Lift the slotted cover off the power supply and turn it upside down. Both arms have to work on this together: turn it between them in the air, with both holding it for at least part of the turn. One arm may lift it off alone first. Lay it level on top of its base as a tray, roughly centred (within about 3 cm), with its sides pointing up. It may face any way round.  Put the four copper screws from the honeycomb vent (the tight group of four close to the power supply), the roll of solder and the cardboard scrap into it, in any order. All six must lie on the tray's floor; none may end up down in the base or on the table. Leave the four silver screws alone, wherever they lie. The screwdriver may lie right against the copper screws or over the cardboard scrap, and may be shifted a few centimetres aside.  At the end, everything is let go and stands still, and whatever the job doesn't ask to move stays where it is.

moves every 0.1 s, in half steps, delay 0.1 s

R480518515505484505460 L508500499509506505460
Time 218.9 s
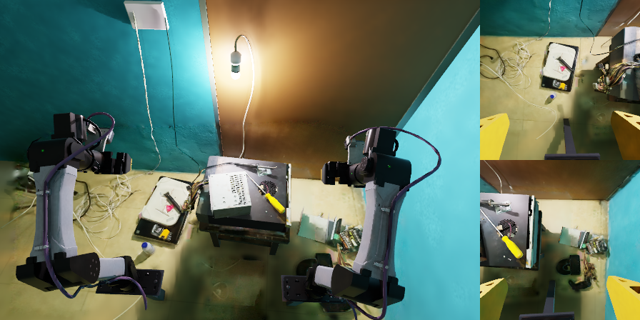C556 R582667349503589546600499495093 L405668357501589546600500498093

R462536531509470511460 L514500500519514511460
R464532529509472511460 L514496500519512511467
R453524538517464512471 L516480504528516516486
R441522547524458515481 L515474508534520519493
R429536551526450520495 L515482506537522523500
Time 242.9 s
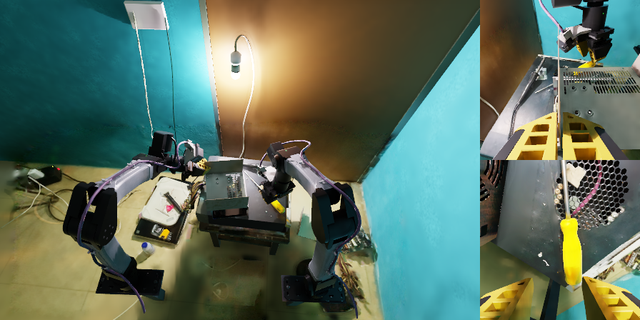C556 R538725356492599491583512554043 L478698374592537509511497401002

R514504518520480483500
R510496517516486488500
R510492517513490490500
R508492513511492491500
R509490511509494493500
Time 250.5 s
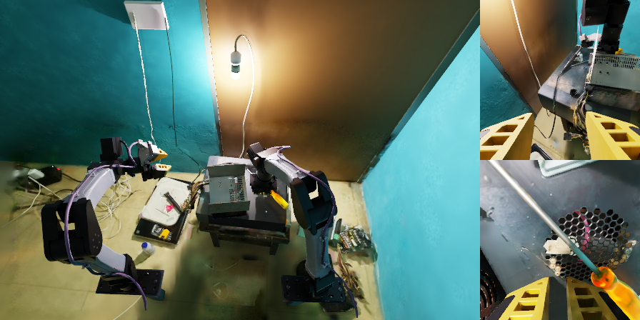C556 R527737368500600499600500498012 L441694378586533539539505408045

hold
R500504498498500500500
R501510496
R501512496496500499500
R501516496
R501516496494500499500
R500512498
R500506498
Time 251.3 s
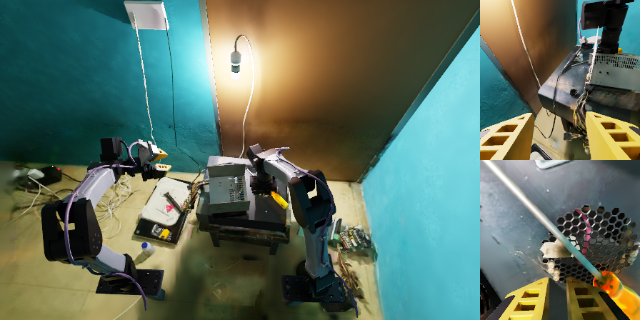C556 R528739368501600497600499498012 L441694378586533539539505408045

R500506500
R500506500
R500506500
R500506500498500500495
R500506500496500499495
R502506498496500499495
R504504499496500497495
R502506498
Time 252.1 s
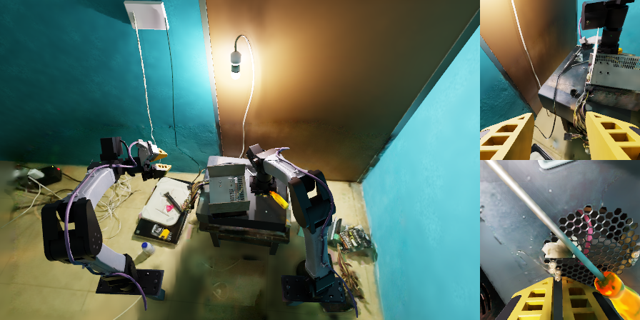C556 R527739368501600498600499498004 L441694378586533539539506408045

R502506498
R502506498
R502504498496500499507
R502504498
R502506498
R502504498
R502504498
R502504498
R502506498
R502504498
R502506498498500500514
R502504498498500500508
R500506500
R498506500
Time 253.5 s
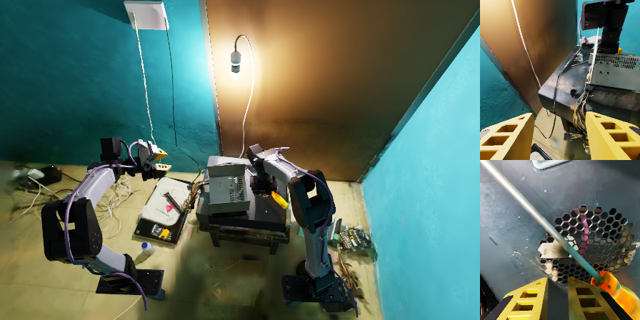C556 R528739368502600497600498498012 L441694378586533539539505408045

R498506498
R498506498
R500506500
R501508496
R501508492496500499500
R501508492
R501508492
R499508492
R499508492
R499508492
R499508492
R499508492496500501495
R499508492496500501495
R501508492496500499495
R503508492496500497495
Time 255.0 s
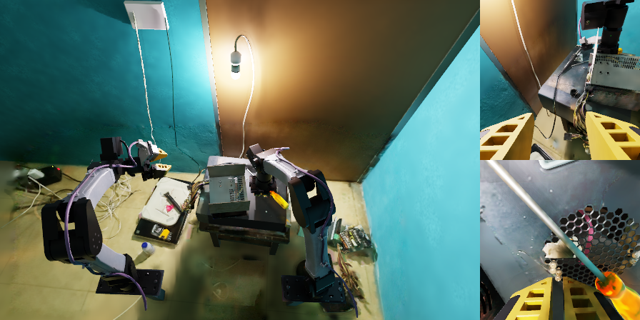C556 R527739368501600497600499498004 L441694378586533539539505408045

R503508492
R503508492
R503508492
R503502494498500500507
R501494496500500500500
R501494496
R501496496
R501496496
R501494496
R501496496
R501496496
R501496496
R501496496
R501496496500500500514
R501496496500500500508
R501496496
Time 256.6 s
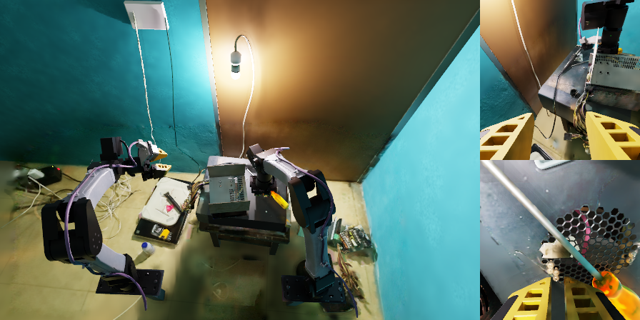C556 R528739368502600497600497498014 L441694378586533539539505408045

R496496497
R499496496
R498496498
R498496498
R498484498
R498474498
R496462499504502503500
R496452499
R496452499
R496452501
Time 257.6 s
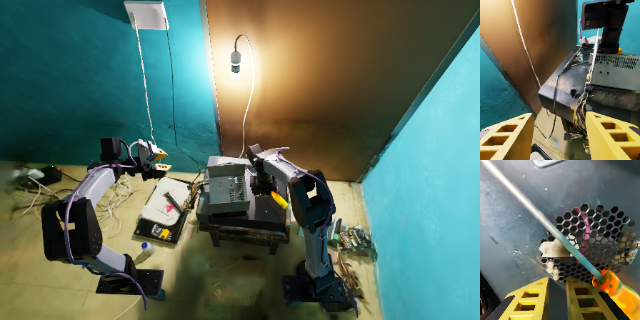C556 R528739367502600496600497497012 L441694378586533539539506408045

R493452507507500505500
R493452509509500505500
R492452511509500505500
R492454511509500505500
R495458509508500503500
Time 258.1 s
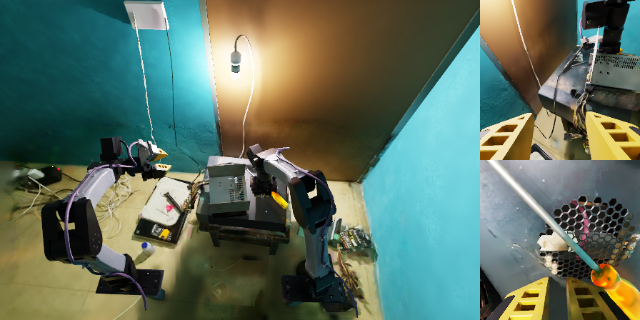C556 R528737367502600497600498497012 L441694378586533539539506408045

R495472509506500503500
R497488504
hold
hold
hold
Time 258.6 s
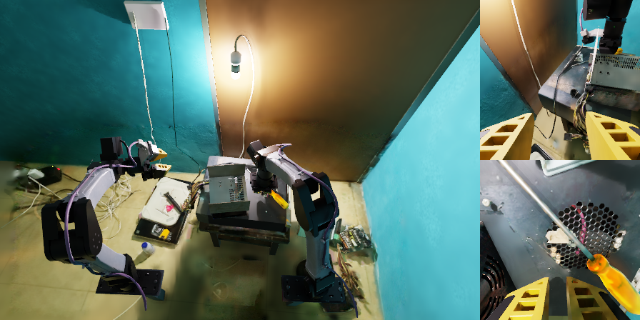C556 R527733368500600499600500497012 L441694378586533539539506408045

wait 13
R500510500
R500516500
R500520500
R498526500
R498532500
R500538498
R501536496
R503532496
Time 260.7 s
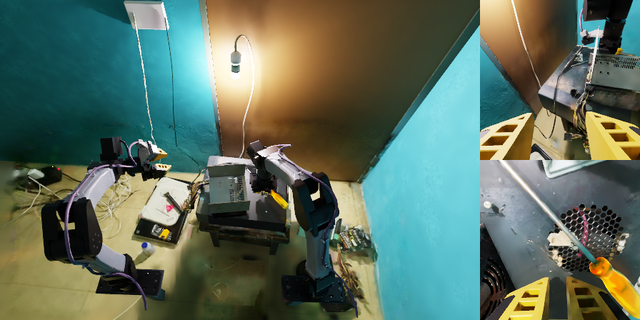C556 R527734368500600500600500497012 L441694378586533539539506408045

R503528496
R503526496
R503526496
R503526496
R503524496
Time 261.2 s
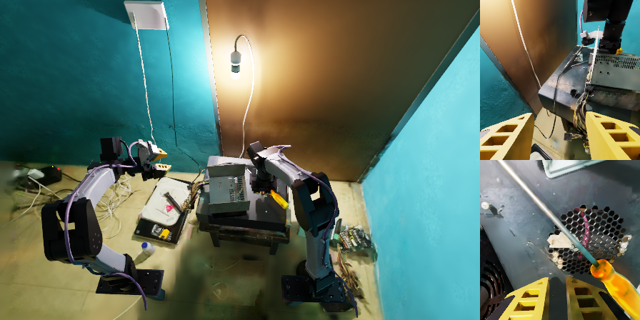C556 R527735368500600501600500497012 L441694378586533539539506408045

R503518496
R500510498
hold
hold
hold
